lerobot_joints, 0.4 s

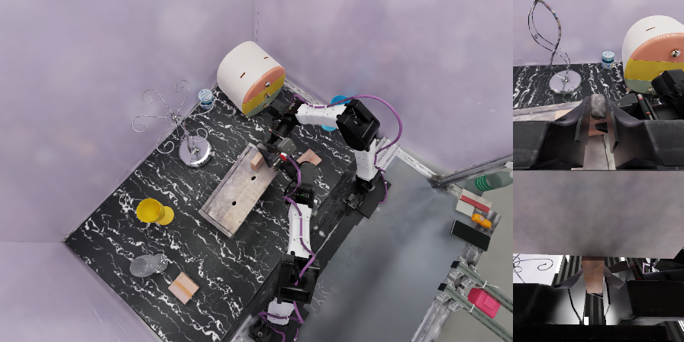R joints 2 120 78 -41 -87 97, 378 -122 185, -3 100 -6, -100 -3 0, 21. L joints -63 118 84 37 -58 1, 379 -114 239, 100 -9 2, -9 -100 3, 22. Camera 207 161 1056, 16 -23 -96, -79 -62 1
{"right_j1.pos": 1.9, "right_j2.pos": 119.6, "right_j3.pos": 77.6, "right_j4.pos": -40.9, "right_j5.pos": -87.2, "right_j6.pos": 97.3, "right_grip.pos": 23, "left_j1.pos": -62.5, "left_j2.pos": 118.4, "left_j3.pos": 84.0, "left_j4.pos": 37.4, "left_j5.pos": -57.5, "left_j6.pos": 1.5, "left_grip.pos": 25}

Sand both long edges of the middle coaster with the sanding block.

{"right_j1.pos": 2.1, "right_j2.pos": 119.7, "right_j3.pos": 77.8, "right_j4.pos": -41.2, "right_j5.pos": -86.6, "right_j6.pos": 96.9, "right_grip.pos": 0, "left_j1.pos": -62.9, "left_j2.pos": 119.3, "left_j3.pos": 83.5, "left_j4.pos": 34.1, "left_j5.pos": -45.1, "left_j6.pos": 0.8, "left_grip.pos": 0}
